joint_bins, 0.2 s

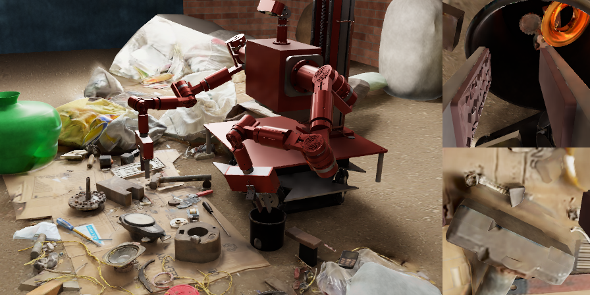R joints 156 -85 -127 -39 33 97 16, 501 -277 70, 1 -4 -100, 2 -100 4, 77. L joints -132 -42 163 -115 -78 90 -105, 228 371 156, -42 -11 -90, 61 -77 -19, 26. Camera 866 1674 898, -33 -88 -34, -94 35 0

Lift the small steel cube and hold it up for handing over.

128 128 128 128 128 128 128 98 128 128 128 128 128 128 128 72
